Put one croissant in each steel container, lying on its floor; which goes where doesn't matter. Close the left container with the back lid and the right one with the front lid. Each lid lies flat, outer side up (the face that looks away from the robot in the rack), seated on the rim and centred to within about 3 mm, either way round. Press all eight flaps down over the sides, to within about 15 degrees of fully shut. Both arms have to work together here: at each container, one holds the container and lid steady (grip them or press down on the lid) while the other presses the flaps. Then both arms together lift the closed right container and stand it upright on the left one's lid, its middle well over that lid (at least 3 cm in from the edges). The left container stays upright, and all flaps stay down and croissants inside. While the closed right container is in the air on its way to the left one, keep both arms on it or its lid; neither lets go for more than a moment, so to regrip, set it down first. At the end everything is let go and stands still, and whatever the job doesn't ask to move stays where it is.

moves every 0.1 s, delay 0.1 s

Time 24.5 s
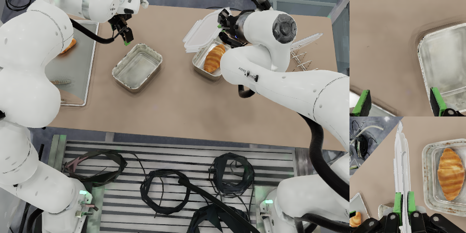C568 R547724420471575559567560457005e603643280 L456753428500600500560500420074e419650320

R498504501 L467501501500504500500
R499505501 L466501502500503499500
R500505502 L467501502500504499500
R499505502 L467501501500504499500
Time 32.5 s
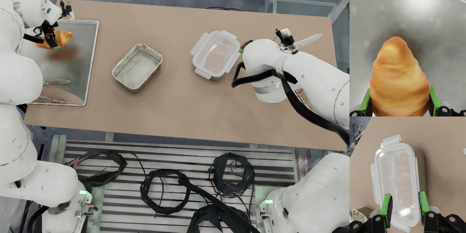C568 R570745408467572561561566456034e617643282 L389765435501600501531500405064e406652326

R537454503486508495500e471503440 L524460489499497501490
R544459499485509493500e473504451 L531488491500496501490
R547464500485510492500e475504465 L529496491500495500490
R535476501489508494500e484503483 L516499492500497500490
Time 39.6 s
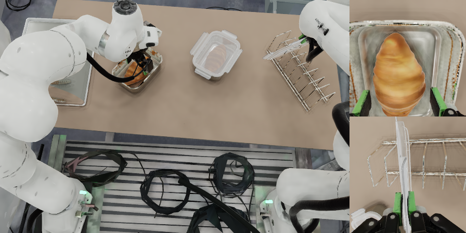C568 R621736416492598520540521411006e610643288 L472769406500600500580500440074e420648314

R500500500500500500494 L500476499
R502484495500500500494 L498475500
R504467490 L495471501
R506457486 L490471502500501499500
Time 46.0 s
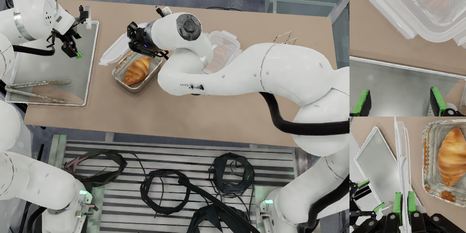C568 R471731407449577539561564454006e589653313 L422749414524597503515499401074e403644300

R499505501
R499506501
R499503500
hold
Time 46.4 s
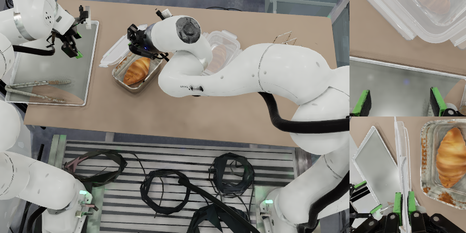C568 R471734407449577539561564454006e589653314 L422749414524597503515499401074e403644300

hold
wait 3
R509507495 L511503495501501498507
R519514489 L522506489501501496507
R525520484 L529508485501500495505
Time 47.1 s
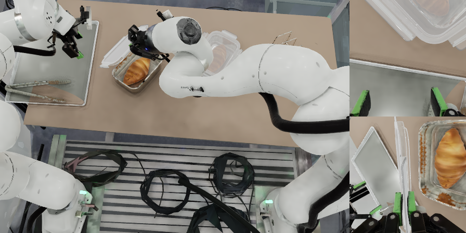C568 R473736406449577539561564453006e589653313 L424750413526597503514499401078e403644299

R523520483 L528507485501500495500
R519523485500499501494 L528507486502500495500
R518525487 L529508485502500495500
R516529490 L528508485501499495500
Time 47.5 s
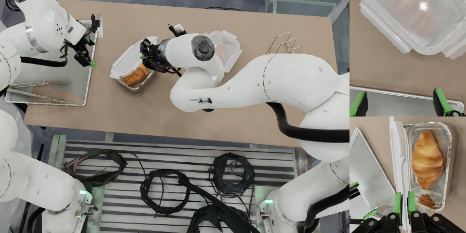C568 R481745399448576539561565454006e592651309 L436753407533594504514500401080e403643296

R512526491 L524506487501500495500
R506518495 L515503492501500497500
R503512497 L510502494501500497500
R502511499 L508500495501500496500
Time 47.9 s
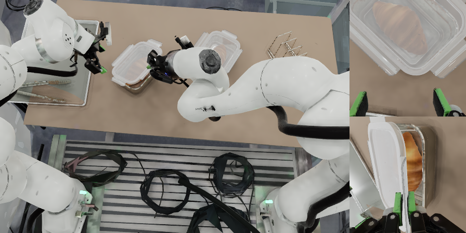C568 R486754396448576539561565454006e591651310 L444756403538592505514500401080e402643294

R502512498 L510501495501500494500
R502512499 L508502495501500494500
R501509499 L508502495501500495500
R501509499 L508501495501500495500
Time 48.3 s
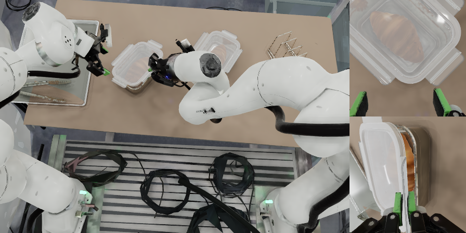C568 R486758396448576539561565454006e590652312 L447756401545589506514499401080e402643294

R501506499 L506500496501500497500
R501506499 L504501496501500497500
R501507499 L506501496501500497500
R500508499 L506501496501500496500
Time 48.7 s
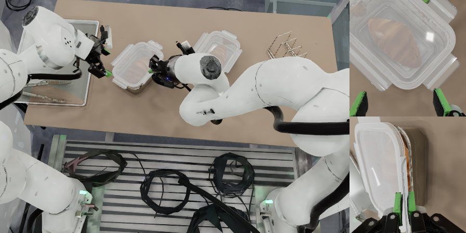C568 R487760395448576539561565454006e589652312 L450757400549587507514500401080e401643293

R500508500 L505501496501500496500
R500507500 L506500496500501496500
R500506500 L506501496500501497500
R500504500 L503500498
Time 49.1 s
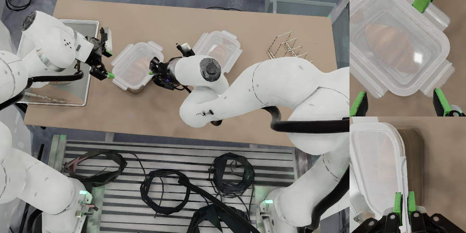C568 R487763395448576539561565454006e588653313 L452758399553584507514500401080e401643293

hold
hold
hold
hold
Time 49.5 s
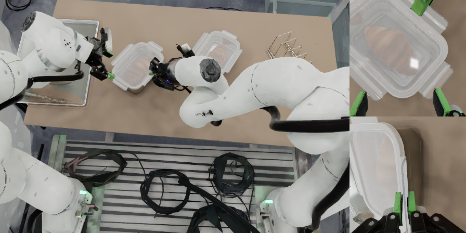C568 R487763395448576539561565454006e588654313 L452758399554584507514500401080e401643293

hold
hold
R500500500500500501517
R500500500500500501517
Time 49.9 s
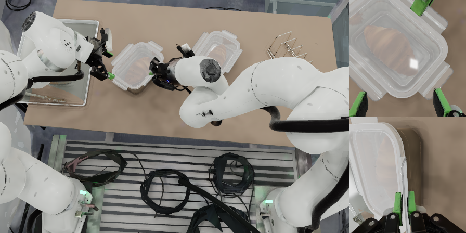C568 R487763395448576539561565454006e588653313 L452758399554584507514500401080e401643293

R507488495500500500516
R513476490500500500507
R512473490503497497500
R505481493506495494500
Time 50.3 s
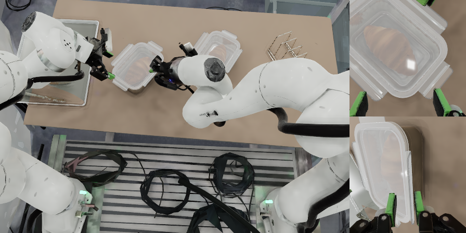C568 R490757393448576539561566455023e591651310 L452758399554584507513500401080e401643293

R492489496508492493500
R489490499511491491500
R490491502512491490500
R489491502512491489500
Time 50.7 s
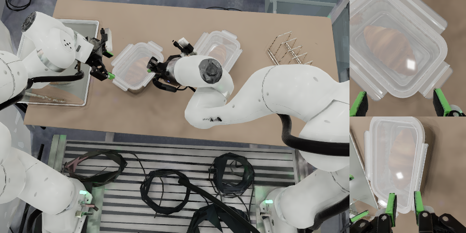C568 R487752391451576543573563471022e591649304 L452758399554584507513500401080e401643293

R488491501512491490500
R488494501511491490500
R489499501511491491500
R488501501511491490500
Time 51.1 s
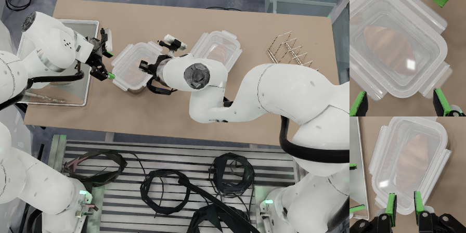C568 R483749391456576549585553493022e587649302 L452758399554584507513500401080e401643293

R490501501512491491500
R490502501511492491500
R490503501511492491500
R490504502511491490500
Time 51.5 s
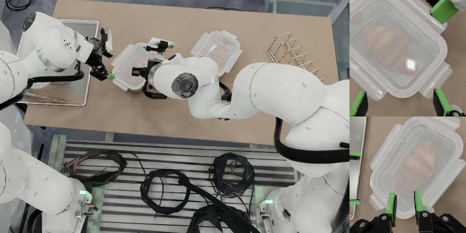C568 R478750391460574555591539513022e584651302 L452758399554584507513500401080e401643293

R490504501512491491500
R491504501512491491500
R490504501512491491500
R489504501511491491500
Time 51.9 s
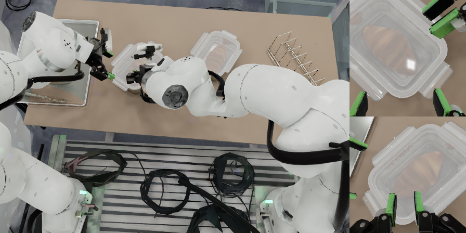C568 R474752391463570561593522531022e579652303 L452758399554584507513500401080e401643293

R490505501511491491500
R491506501511491490500
R493506501508493493500
R494507501505496497500
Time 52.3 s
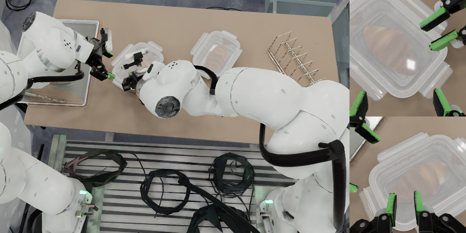C568 R471755391464566566589503545022e576654303 L452758399554584507514500401080e401643293

R498508502
R498508501
R498508501
R499508501
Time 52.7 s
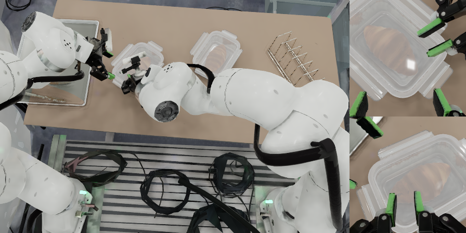C568 R470758391464564567588500548022e573656304 L452758399554584507514500401080e401643293

R500505501
R500503500
R499504500
R499506500
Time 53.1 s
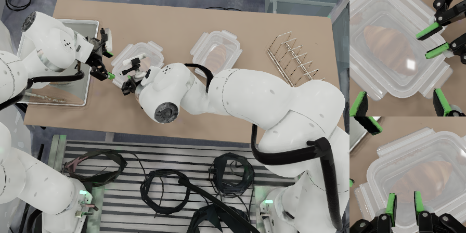C568 R470761392464564567588500548022e572657304 L452758399554584507514500401080e401643293

R500506500
R500504500
R501504499
R500504499
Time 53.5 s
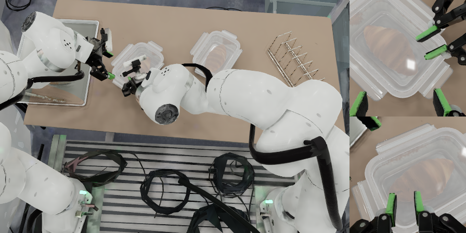C568 R470762391464564568588500548022e571657305 L452758399554584507514500401080e401643293

R500504499
R500504499
R500504499
R500504499
R500504499
R500504499
R500504499
R500504499
R500504499
R500504499
R500504499
R500504499
R500505499 L501510498
R500506499 L502520496500499500500
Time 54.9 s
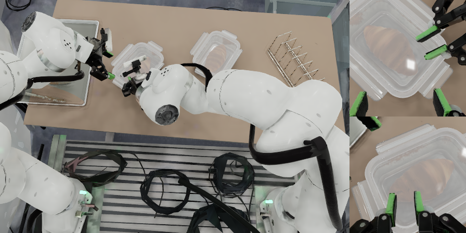C568 R470762391464564568588500548022e571657304 L452758398554584507513499401080e401643293

R500506499 L502518498
R500507499 L499512501
R500508499 L496506502
R500508499 L495510500
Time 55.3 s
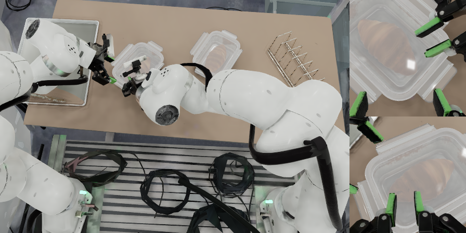C568 R470762391463563568588500548022e571657304 L452764397554584508515500401080e402643296

R501509499 L497511500
R501509499 L498510501
R501509499 L499512501
R501509499 L501512501
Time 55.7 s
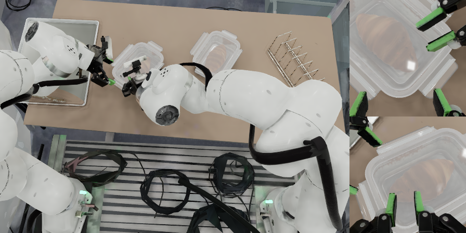C568 R469762391463563568588500548022e571657304 L451767397554584508514500401080e403644298

R501509499 L503510501
R501509499 L504507501
R501509499 L504507501
R501509499 L505508501
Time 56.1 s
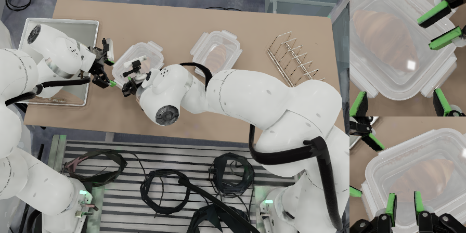C568 R469762391463563568588500548022e571657304 L451770397554584508515500401080e404644300

R501509499 L505508501
R501509499 L504505501
R501509499 L502503501
R501509499 L501503501
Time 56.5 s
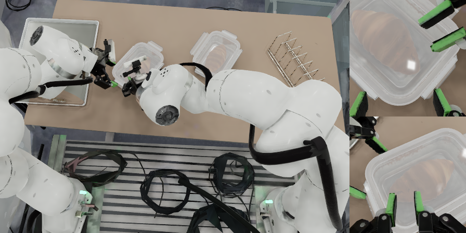C568 R469762391463563568588500548022e571657304 L452771397554584508515500401081e405644301

R501509499 L501502501
R501509499 L501502501
R501509499 L501502500
R501509499
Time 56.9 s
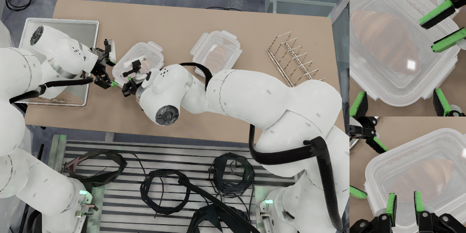C568 R469762391463563568588500548022e571657304 L453771398554584508514500401081e406644302

R501509499
R501509499
R501509499
R501509499
R501509499
R501509499
R501509499 L500501500500500500479
R501509499 L500501500500500500479
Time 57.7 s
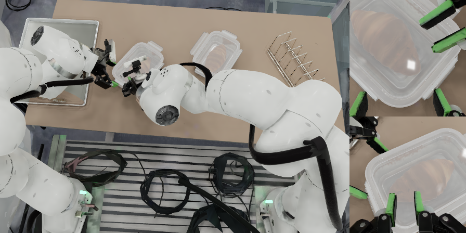C568 R469762391463563568588500548022e571657304 L453771398554584508514500401080e406644302

R501509499 L500501500500500500481
R501509499 L499501500500500500490
R501509499
R501509499
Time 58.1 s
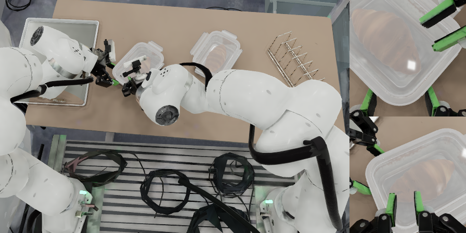C568 R469762392463563568588500548022e571657305 L452772398554584508515500401061e406644302

R501509499
R501509499 L502500499
R501509499 L502500499
R501509499 L502500499
R501509499 L502500499
R501509499 L502500499
R501509499 L502500499
R501509499 L502500499
R501509499 L502500499
R501509499 L500484499500500500520
R501509499 L497467499500500500520
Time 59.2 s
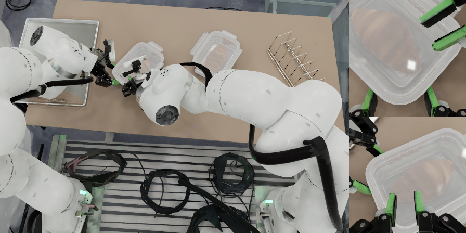C568 R469762392463563568588500548022e571657305 L452771398554584508514500401061e406644301

R501509499 L501459512500500503518
R501509499 L503465524499500506510
R501509499 L509485533497500510500
R501509499 L511492535497500511500
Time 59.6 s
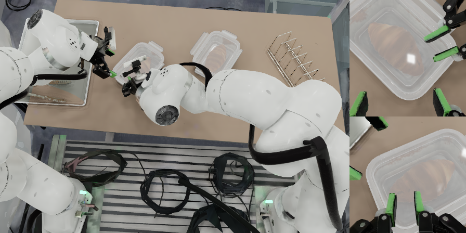C568 R469762392463563568588500548022e571657305 L454759403549587507514500401080e404644298

R501509499 L509491534498499511500
R501509499 L508488533499499511500
R501509499 L512489531498500511500
R501509499 L517491529498500511500
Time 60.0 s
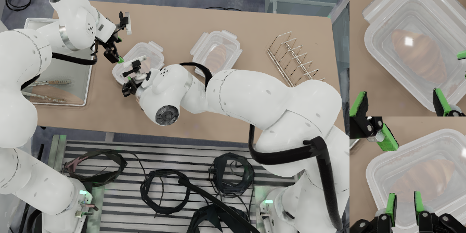C568 R469762392463563568588500548022e571657305 L459757416534594505514500401080e412645308

R501509499 L524491522498500511500
R501509499 L527492514499499511500
R501509499 L529492503499499510500
R501509499 L529494498499499510500
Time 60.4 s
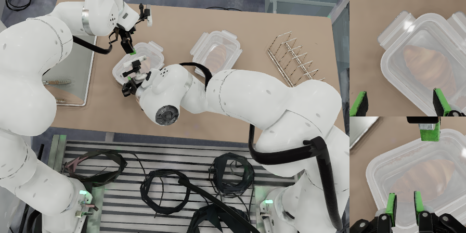C568 R469762392463563568588500548022e571657305 L470756422520598502513499401080e419649316

R501509499 L528495493498499510500
R501509499 L528495493499499510500
R501509499 L527495492499499510500
R501509499 L527495492500499510500
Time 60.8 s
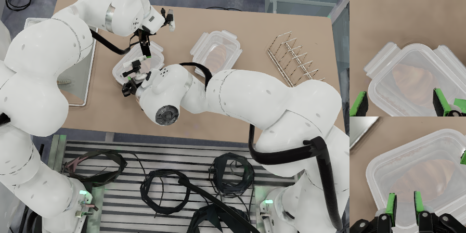C568 R469762392463563568588500548022e571657305 L483756418506600500513499401080e425651319

R501509499 L526497493499499509500
R501509499 L525500494500499509500
R501509499 L514511500500499505500
R501509499 L507517504
